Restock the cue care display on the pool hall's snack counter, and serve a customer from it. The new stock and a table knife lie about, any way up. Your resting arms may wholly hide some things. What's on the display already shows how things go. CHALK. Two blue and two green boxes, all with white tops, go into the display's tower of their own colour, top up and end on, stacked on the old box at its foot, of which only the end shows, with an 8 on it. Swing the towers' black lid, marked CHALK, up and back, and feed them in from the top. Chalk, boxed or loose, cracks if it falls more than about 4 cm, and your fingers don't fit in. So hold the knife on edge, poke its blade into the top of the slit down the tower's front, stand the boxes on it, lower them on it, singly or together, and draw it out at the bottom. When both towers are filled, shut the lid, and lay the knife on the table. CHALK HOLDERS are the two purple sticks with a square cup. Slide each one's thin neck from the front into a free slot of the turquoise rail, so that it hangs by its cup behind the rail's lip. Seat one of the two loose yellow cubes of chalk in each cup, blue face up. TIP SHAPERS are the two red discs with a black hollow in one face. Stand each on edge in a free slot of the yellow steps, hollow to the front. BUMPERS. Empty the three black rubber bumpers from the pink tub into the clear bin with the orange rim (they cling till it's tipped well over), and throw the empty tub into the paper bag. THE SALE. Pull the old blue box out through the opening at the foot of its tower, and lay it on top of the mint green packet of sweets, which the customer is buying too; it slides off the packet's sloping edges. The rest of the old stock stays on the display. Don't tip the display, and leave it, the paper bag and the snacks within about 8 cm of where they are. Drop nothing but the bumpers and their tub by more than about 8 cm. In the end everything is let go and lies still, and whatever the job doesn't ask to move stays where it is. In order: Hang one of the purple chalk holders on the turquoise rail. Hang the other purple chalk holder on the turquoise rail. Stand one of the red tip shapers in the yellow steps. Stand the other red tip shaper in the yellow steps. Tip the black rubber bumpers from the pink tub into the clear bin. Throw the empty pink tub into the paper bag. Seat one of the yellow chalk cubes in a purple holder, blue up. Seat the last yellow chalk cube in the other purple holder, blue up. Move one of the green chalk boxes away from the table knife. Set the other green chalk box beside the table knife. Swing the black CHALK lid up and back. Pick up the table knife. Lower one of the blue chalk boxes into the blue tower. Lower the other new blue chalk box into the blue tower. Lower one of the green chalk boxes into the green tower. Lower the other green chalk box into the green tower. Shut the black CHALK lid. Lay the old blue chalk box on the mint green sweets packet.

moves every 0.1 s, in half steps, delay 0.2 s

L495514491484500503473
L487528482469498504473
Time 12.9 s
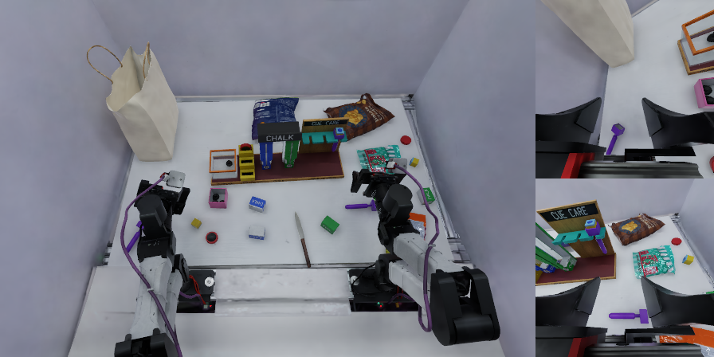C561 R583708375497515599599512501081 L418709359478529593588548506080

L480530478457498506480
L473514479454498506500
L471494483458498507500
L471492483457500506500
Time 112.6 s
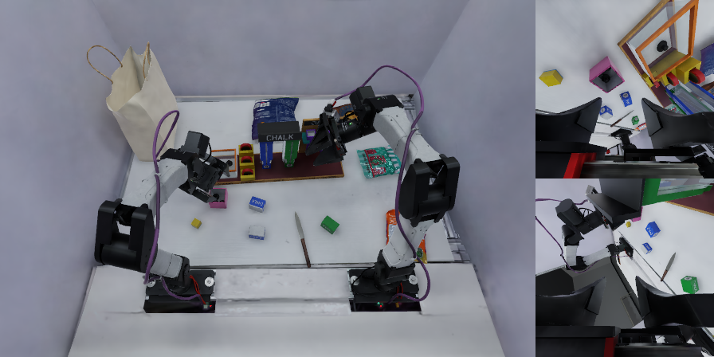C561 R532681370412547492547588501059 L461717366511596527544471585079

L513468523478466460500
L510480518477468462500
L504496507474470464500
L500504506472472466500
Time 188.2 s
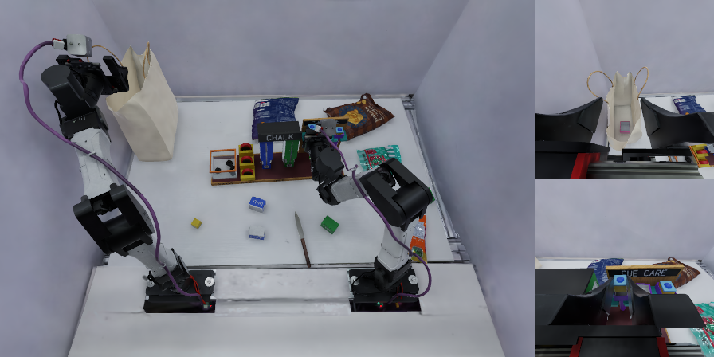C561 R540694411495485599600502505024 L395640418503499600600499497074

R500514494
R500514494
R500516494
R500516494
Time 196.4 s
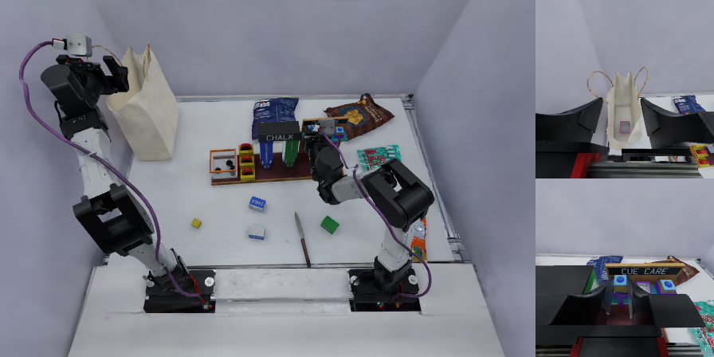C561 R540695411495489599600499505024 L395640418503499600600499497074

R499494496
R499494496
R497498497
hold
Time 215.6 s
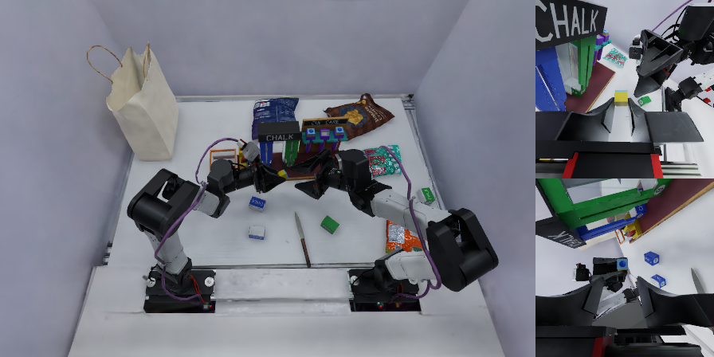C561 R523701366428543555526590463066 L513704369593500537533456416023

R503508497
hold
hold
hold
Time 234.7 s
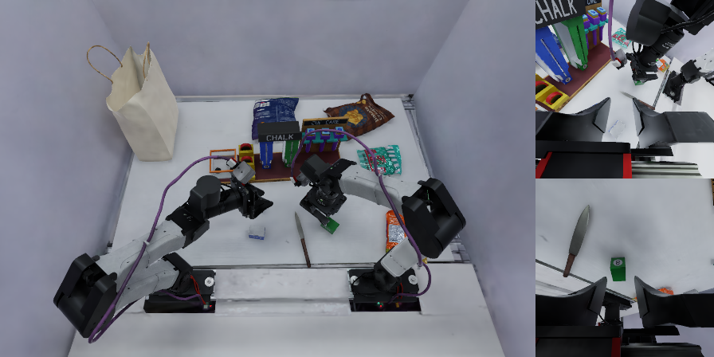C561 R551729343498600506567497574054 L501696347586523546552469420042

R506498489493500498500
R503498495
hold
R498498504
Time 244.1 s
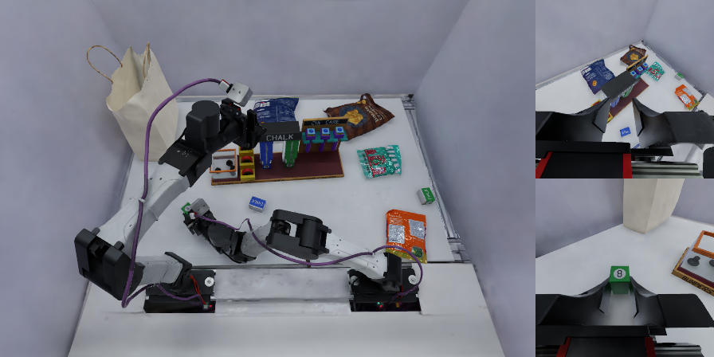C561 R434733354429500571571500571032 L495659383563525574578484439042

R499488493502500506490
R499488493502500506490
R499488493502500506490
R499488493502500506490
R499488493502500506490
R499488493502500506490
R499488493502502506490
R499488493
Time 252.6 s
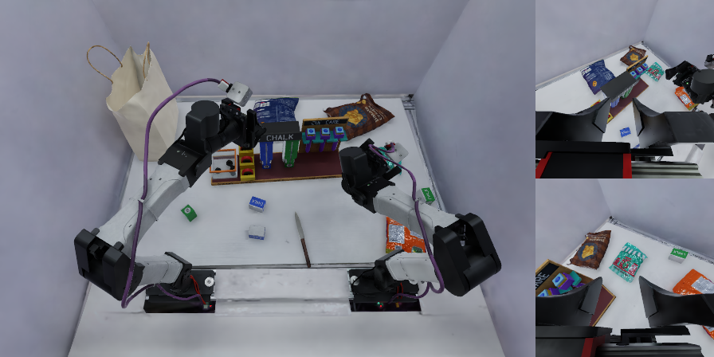C561 R593702379571525566562522425073 L495658383563524574578484439042

R592560471484536491500
R591560467483536493500
R593558466485536492500
R588550467488536495500
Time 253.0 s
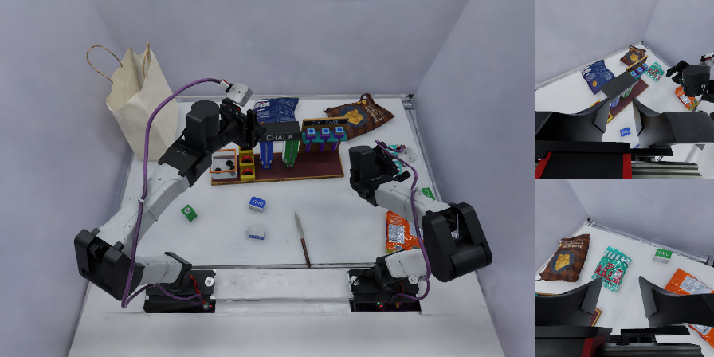C561 R606710377581528551549515414073 L495658383563524574578484439042

R587552465489534497500
R584554465489532499500
R580552466489530502500
R573550467490526504500
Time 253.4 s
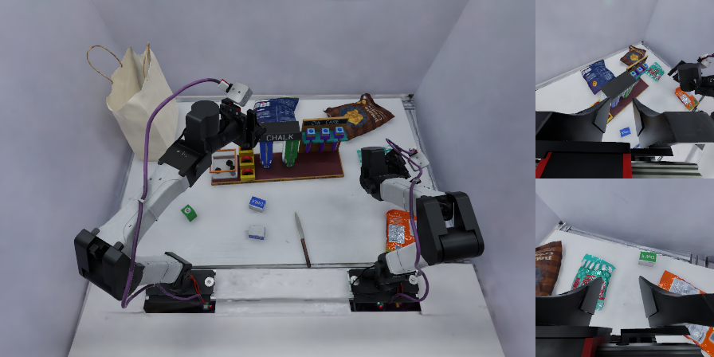C561 R619716373589530535533510406073 L495658383563524574578484439042

R563546471490522504500
R552538475493518504500
R544532477491516502500
R527524482493510501500
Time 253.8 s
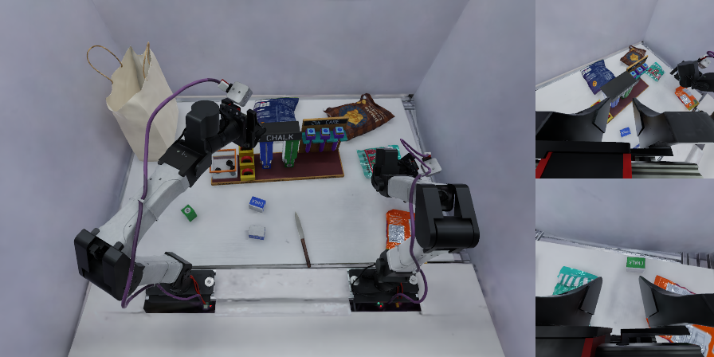C561 R630722370591534523521508403073 L495658383563524574578484439042

R521520481492508500500
R519518483492508500500
R521518479490508501500
R521520476489508499500
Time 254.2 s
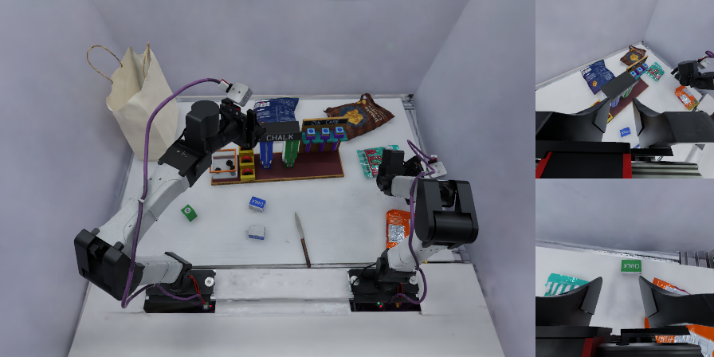C561 R633725368591536519518507402073 L495658383563524574578484439042

R518518478489508499500
R518518478487508498500
R518520476486508499500
R514516480489506499500
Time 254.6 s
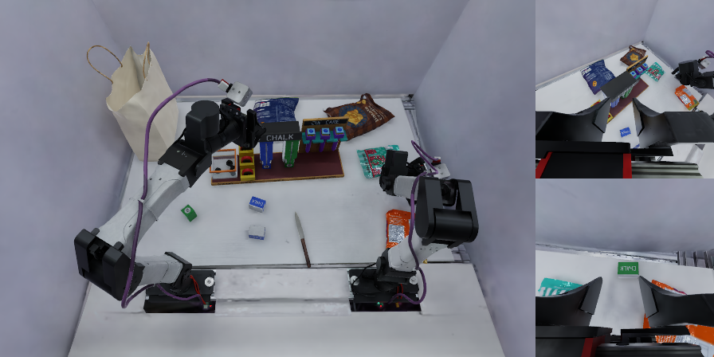C561 R635727367591537516515506401073 L495658383563524574578484439042

R509510484490504498500
R506508486490504498500
R506508486492504497500
R506508486492504497500
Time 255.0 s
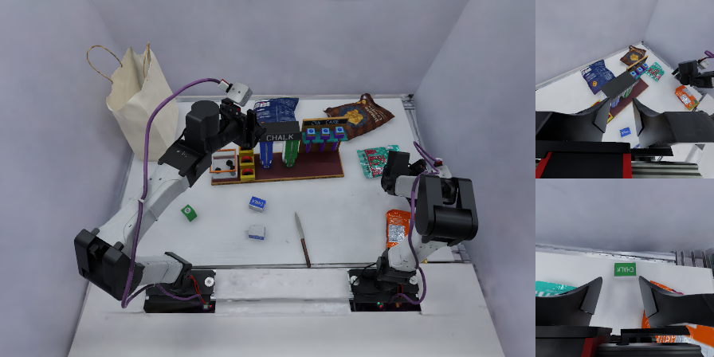C561 R636728366591538514513504401073 L495658383563524574578484439042

R506506486492504497500
R505504488492504497500
R506500489495504497500
R505500490495502497500
R503498492495502497500
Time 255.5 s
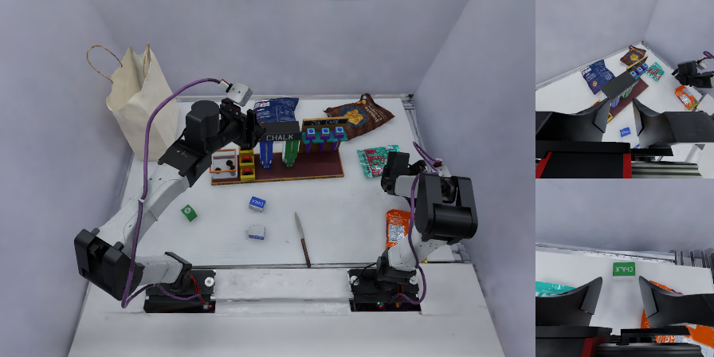C561 R636729365591539513513503401073 L495658383563524574578484439042

R502498493
R502498493
hold
hold
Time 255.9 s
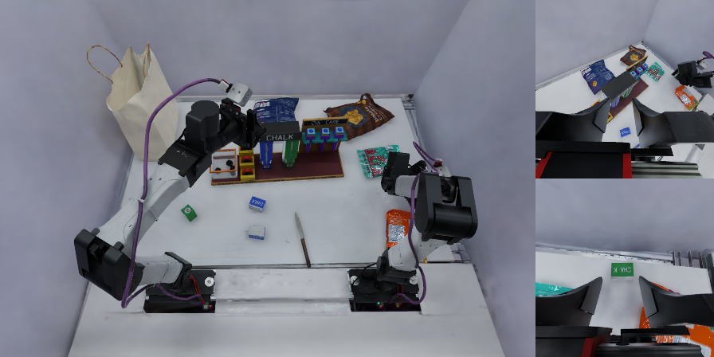C561 R637729364592538512512501401073 L495658383563524574578484439042

hold
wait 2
R509506510506498500500
R519514518509496498500
R523524517507496499500
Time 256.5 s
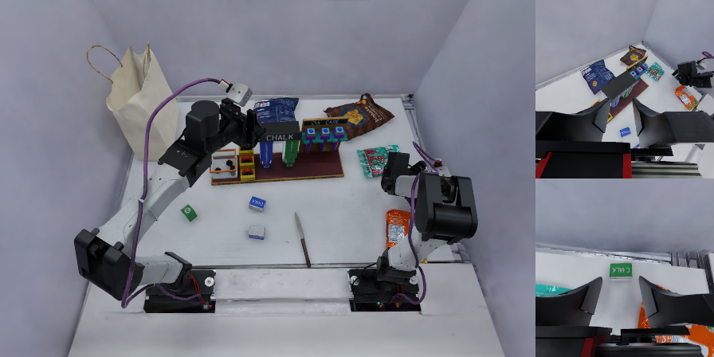C561 R637729364592537511512500401073 L495658383563524574578484439042

R522532513506496500500
R513528512507496502500
R509522513508494503500
R506522513508494503500
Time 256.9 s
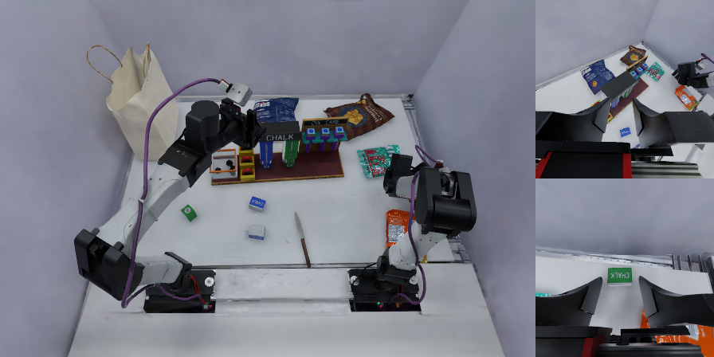C561 R641732364593535509511498401073 L495658383563524574578484439042

R505522512507494505500
R502520511507494505500
R501520510505494506500
R501522507505494506500
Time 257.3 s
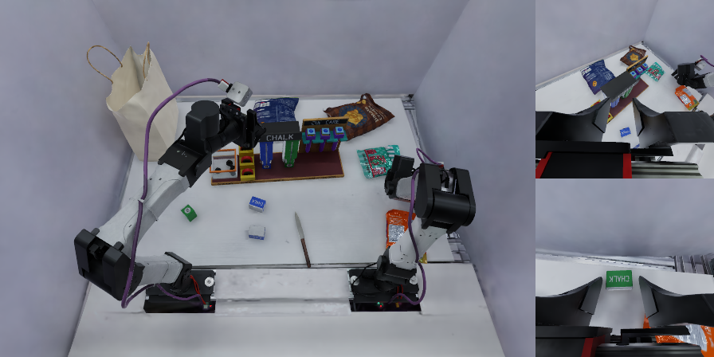C561 R643734364593535509510499401073 L495658383563524574578484439042

R500522506504494507500
R498520507504494507500
R495514510505494506500
R494510511505494506500
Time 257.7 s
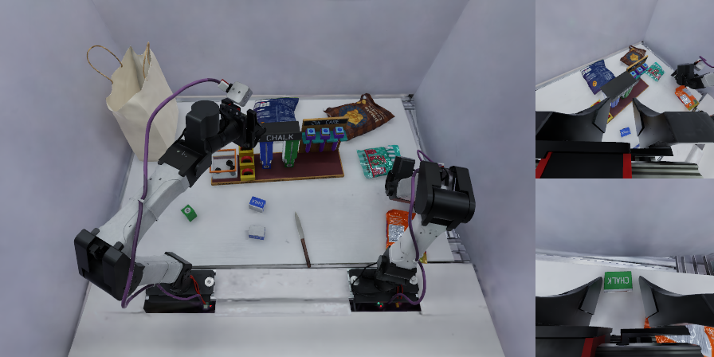C561 R644736364593535509510498401073 L495658383563524574578484439042

R495510510505494506500
R495510510505494506500
R494508508507494505500
R496508504504496504500
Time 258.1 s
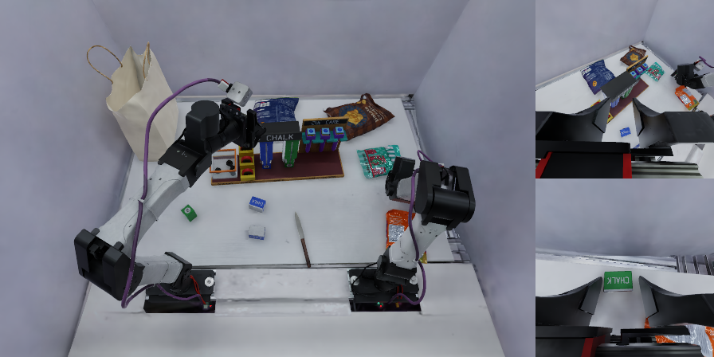C561 R644736364593536510511499401073 L495658383563524574578484439042

R497504503
hold
hold
hold
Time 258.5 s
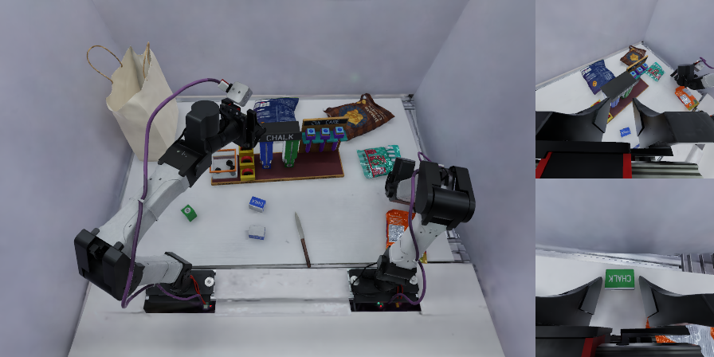C561 R643737365592538512513501401073 L495658383563524574578484439042

R503498500500502497464
R503498500500502497464
R501498501500502497474
R501498499500502497488
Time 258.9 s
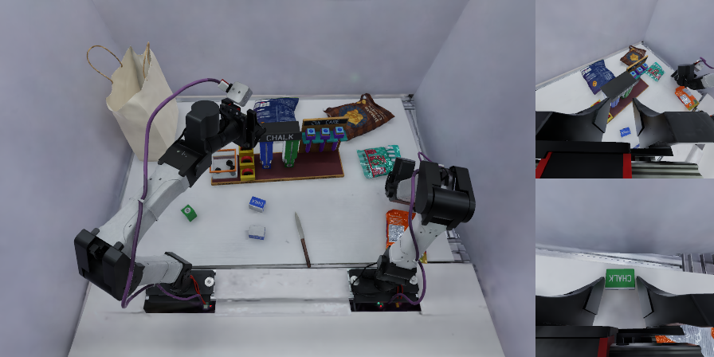C561 R643737365592538512513501401050 L495658383563524574578484439042

R501498499499502499487
R501498499499502499487
R500492500497500500490
R497484500494498502490
R488460508493490504490
R478436517493484507490
R459424520488472511490
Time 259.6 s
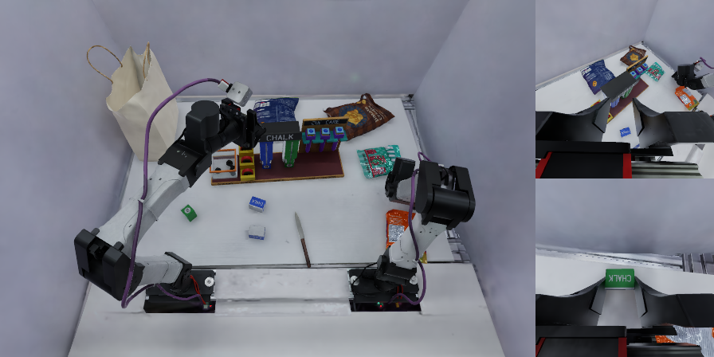C561 R643737364592538512513499401050 L495658383563524574578484439042

R445426522485464513490
R427448514475456517490
R418470504466452519490
R416480499462452520490
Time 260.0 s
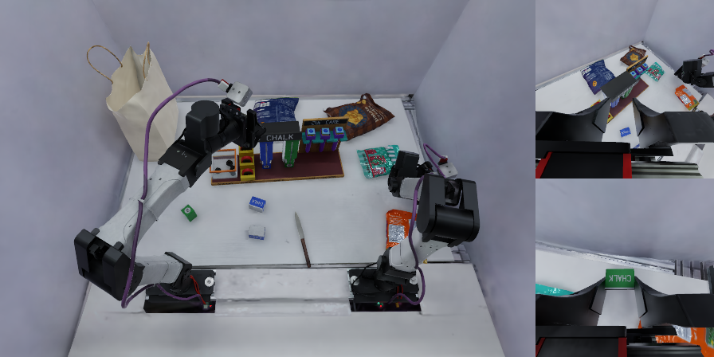C561 R638726366589542521524497403050 L495658383563524574578484439042

R416482499462452520490
R418482498463452522490
R417482497463454522490
R417484491462454520490
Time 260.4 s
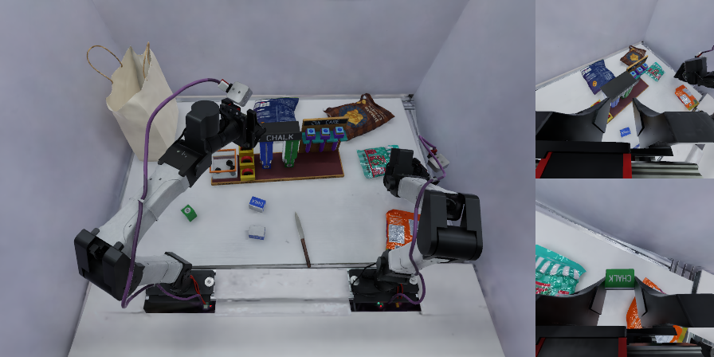C561 R628724367580553530544484412050 L495658383563524574578484439042

R416486489462454520490
R416488487462454520490
R419488484462456520490
R417488482462456520490
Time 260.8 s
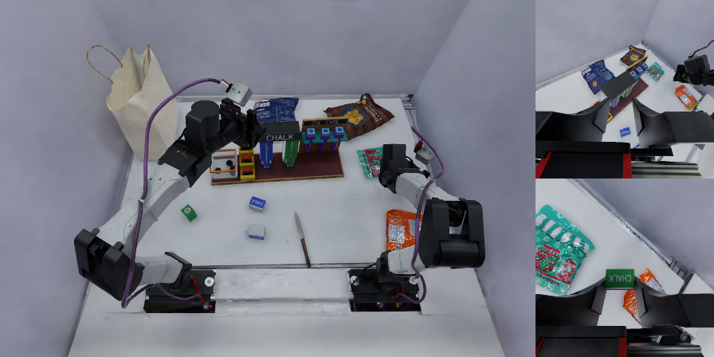C561 R618723366568564534562474426050 L495658383563524574578484439042

R418490480459456520490
R418494477459456520490
R418500474456458520490
R418508465454458520490
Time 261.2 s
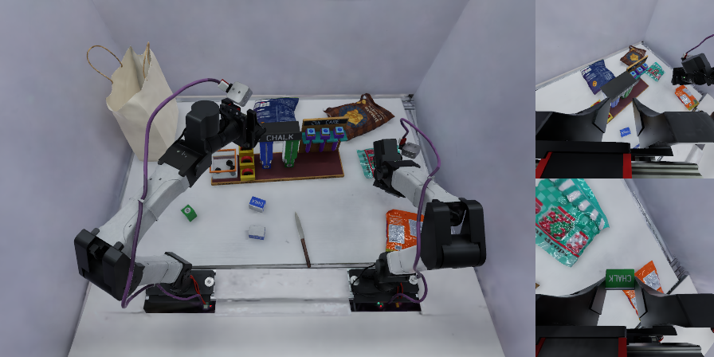C561 R607722365557575535576468444050 L495658383563524574578484439042

R419512460451460520490
R421514450449462521490
R423514443449464521490
R424512439448464520490
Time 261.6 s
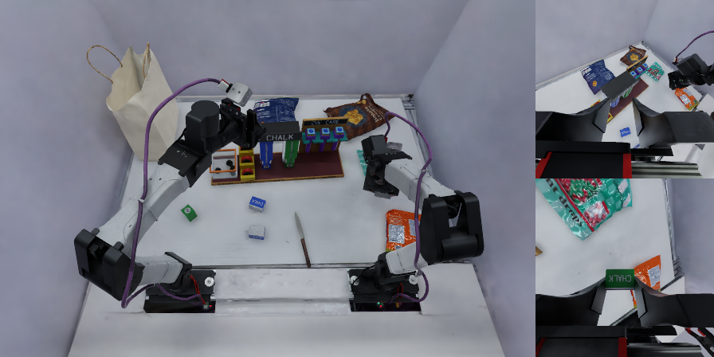C561 R598723363547584529586465462050 L495658383563524574578484439042

R424510436448464520490
R423502440449464521490
R424498445451466523490
R424494445451466523490
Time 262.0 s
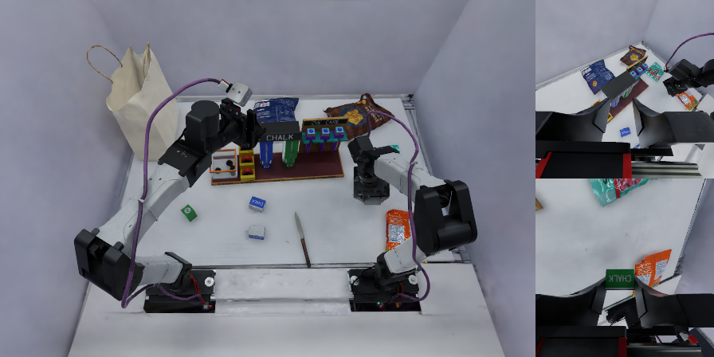C561 R587727357535592515593466487050 L495658383563524574578484439042

R425494443451466523490
R426492440449466521490
R426490438449466521490
R426484438448464520490
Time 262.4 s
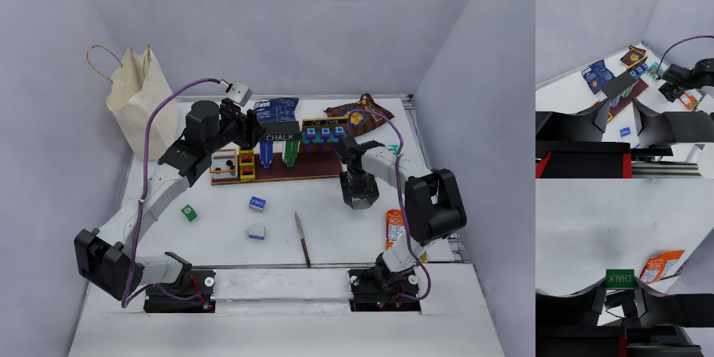C561 R578728353527596502596473508050 L495658383563524574578484439042

R426478438448464520490
R429484435447464518490
R430490431448466517490
R435504432451468514490
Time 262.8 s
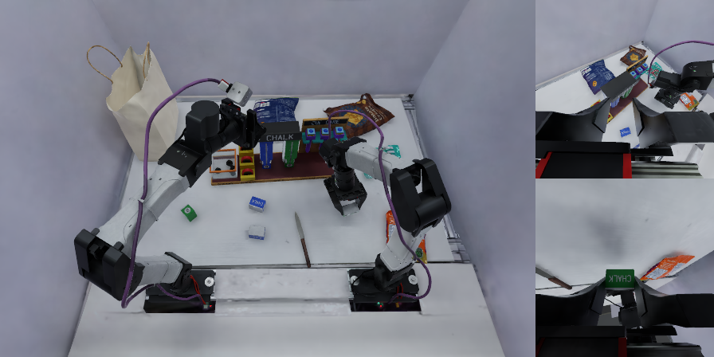C561 R567728349521597487594484529050 L495658383563524574578484439042

R440510438455472513490
R455502452465480509490
R465504464473486508490
R472504469478490506490
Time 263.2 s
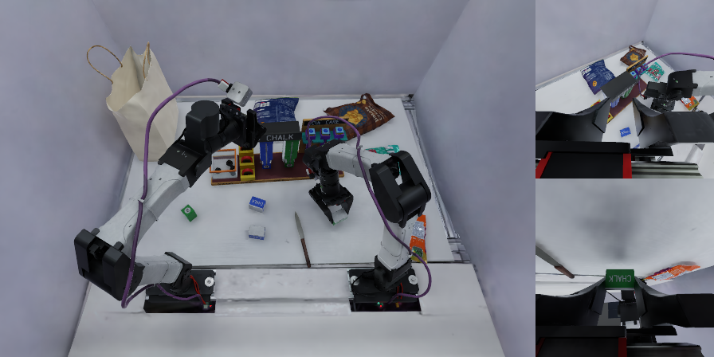C561 R559733343520595474589493545050 L495658383563524574578484439042

R476506470480492504490
R479502473483494505490
R481502479488496505490
R484502485493498507490
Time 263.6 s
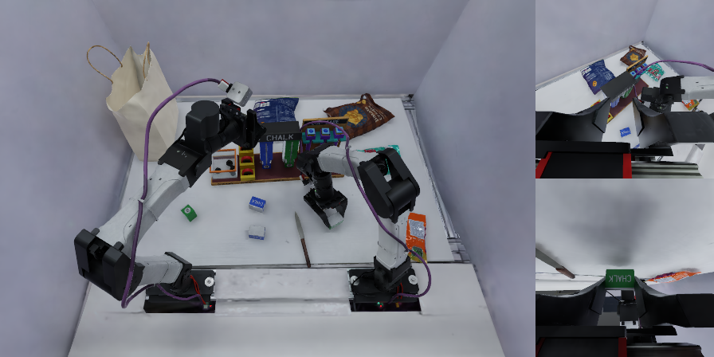C561 R557736341521593469587496548050 L495658383563524574578484439042

R485504484493498507490
R487508482491498505490
R491510478491498505490
R492510475490498504490
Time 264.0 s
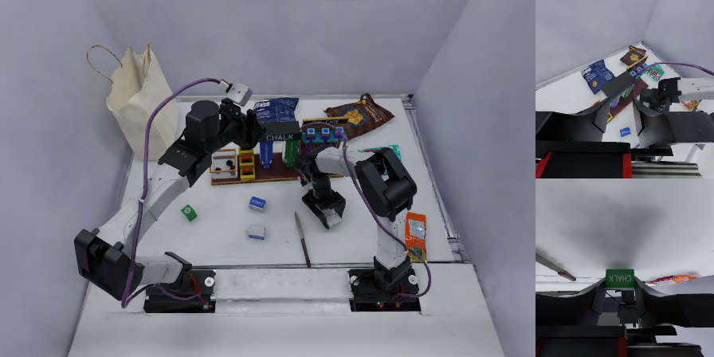C561 R556738343520594471587496549050 L495658383563524574578484439042

R495504473490498504490
R496500471489498502490
R496500471489498502490
R496500471489498502490
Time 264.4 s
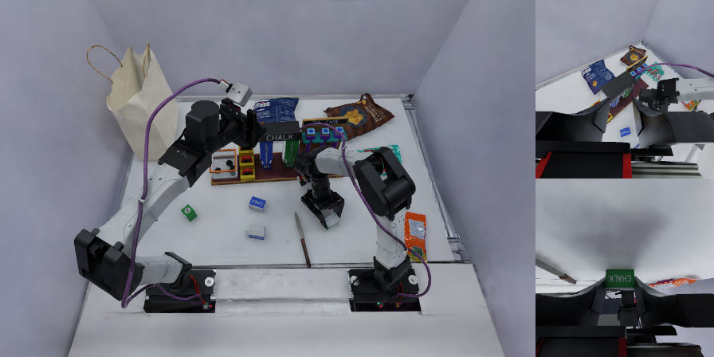C561 R555739343519594472587497549050 L495658383563524574578484439042

R496500471489498502490
R496500471489498502490
R496500471489498502490
R496500474489500502490
R496500477490500501490
R497500479491502502490
R497500481493500501490
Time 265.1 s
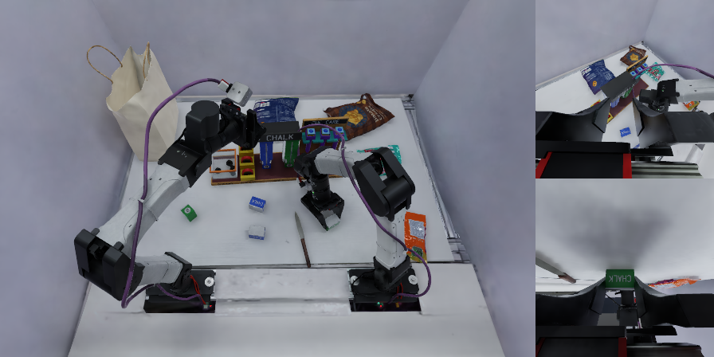C561 R555739342519594471587498550050 L495658383563524574578484439042

R498500489
hold
hold
hold
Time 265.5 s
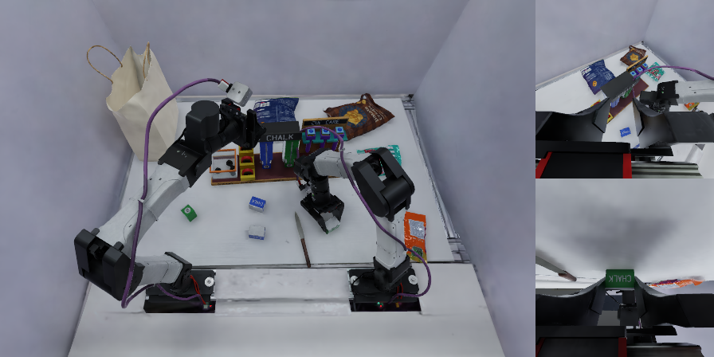C561 R555740340519593468586500550050 L495658383563524574578484439042

R500498500500502500522
R500498500500502500522
R501498501500502500520
R503496503
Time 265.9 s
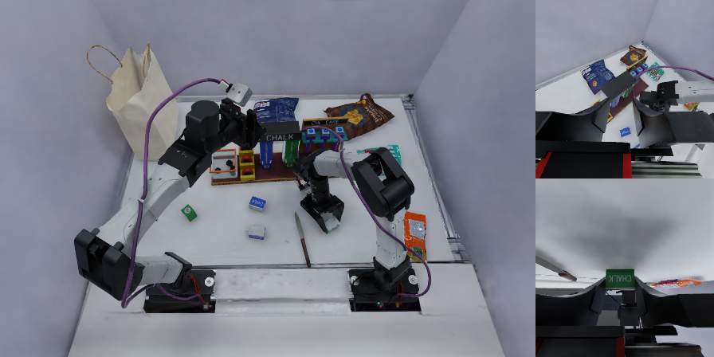C561 R554740339518593467587501550069 L495658383563524574578484439042

R504496504
R504496504
R504496504
R504496504
R503496503
R503496503
R503496503
R501496504
R500496503
R500496503
R500496503
R501496501
R500496503
R500496503
hold
R501476499499500499500 L500526503504486507460
R504454496495500497500 L497552505506472513460
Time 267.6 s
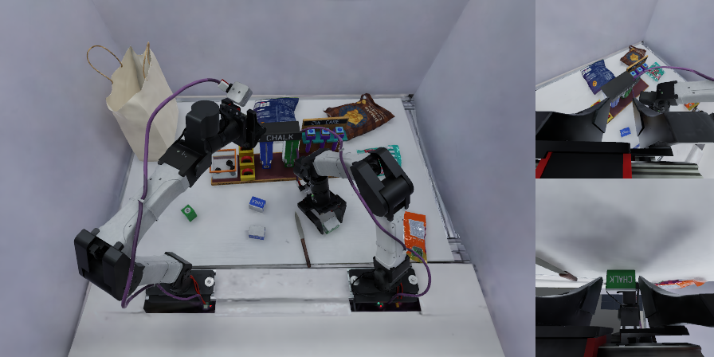C561 R554740339518593467587501550071 L495658383563524574578484439042

R501444501496500498500 L507574499505468514471
R497442511500500500500 L517570493505468512500
R494454511501500501500 L516544497507470505500
R495452512509500508500 L521540505506466500500
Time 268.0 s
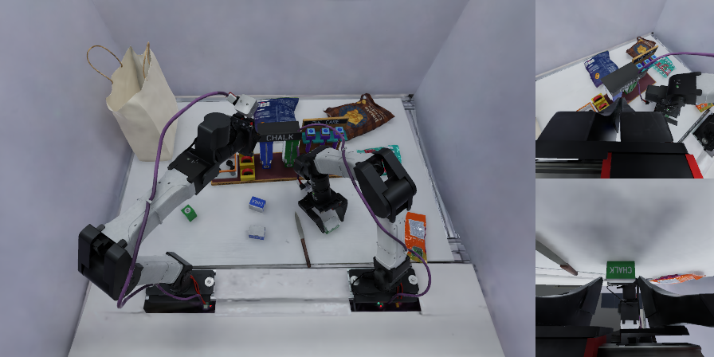C561 R554734340519592466587500550071 L497672381553532579584490447000

R495448512518500511500 L526548511504464499500
R495450515520500514500 L528550513501466499500
R499452511526500517500 L532562512500468500500
R504460504526500517500 L533560516503466500500
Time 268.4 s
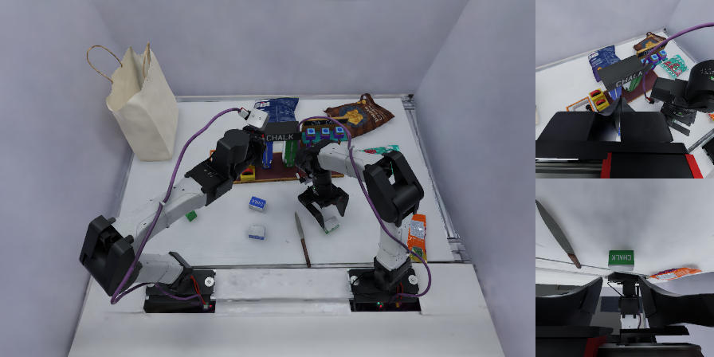C561 R553726342514596474587501550071 L501681380541533585591493458000

R510468499525500516500 L536558516503468500500
R508470500531500520500 L543564521503472503500
R507474505535500525500 L544562525504474504500
R502486509529500520500 L534536523505478503500
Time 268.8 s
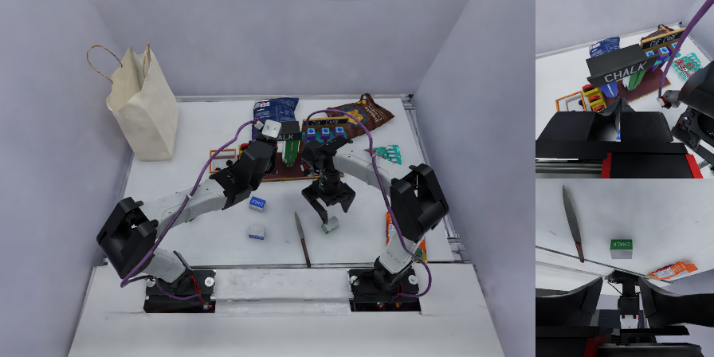C561 R554719340507599485587502550071 L506690381531535588595496468000

R501482513533498522500 L526510536508482500500
R499478514536498522500 L518478551512482495500
R504472510541498525500 L516462548513486491500
R505460512548498530500 L514468533510490494500
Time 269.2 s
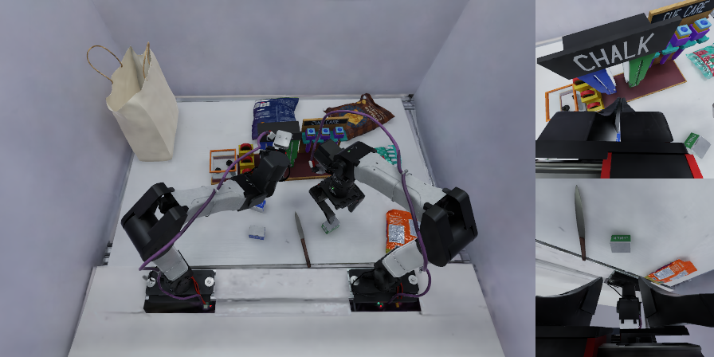C561 R557713338496600501587503549071 L510702384521538590597502477000

R501458516549498528500 L504476520507492493500
R499464517544498525500 L505476517506494495500
R495476521534496520500 L506476516506494495500
R492484524527496516500 L506478516506494495500
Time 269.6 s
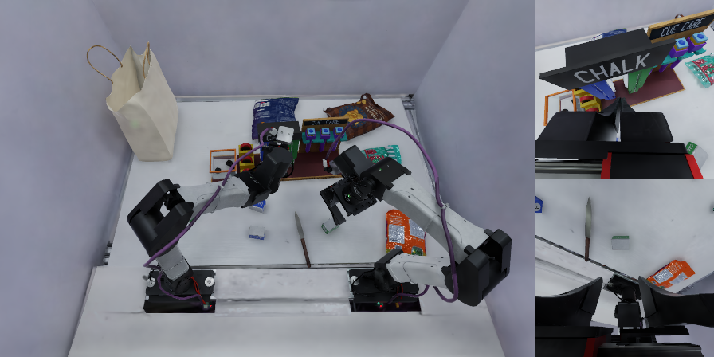C561 R560705336482595524587504549071 L511701386519536591598501479000

R492488524525496513500 L505482514504496496500
R490488525523496511500 L502488509
R490486525523498511500 L501496504
R487490528519498510500
